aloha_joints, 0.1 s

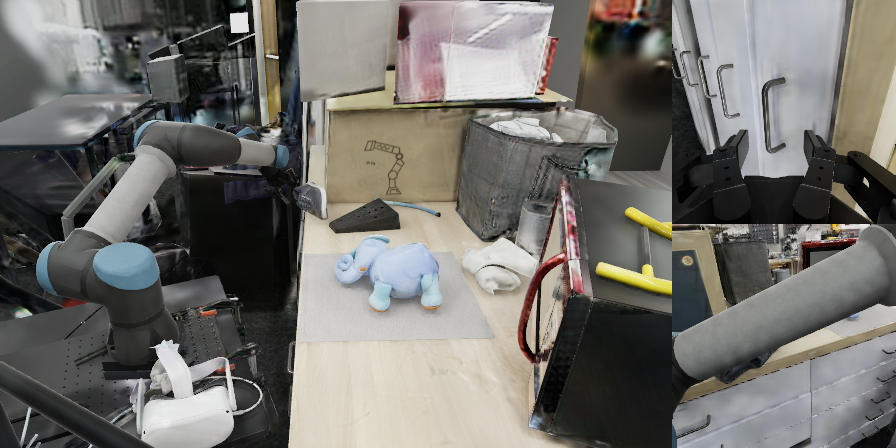R joints -108 -25 46 -111 -129 -13, 802 -289 -53, -20 -60 -78, -3 -79 61, 50. Camera -839 -412 657, 89 -2 -45, -3 -100 0
[-1.891, -0.433, 0.797, -1.936, -2.253, -0.222, 0.59]

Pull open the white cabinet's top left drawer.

[-1.903, -0.332, 0.648, -1.841, -2.275, -0.228, 0.59]
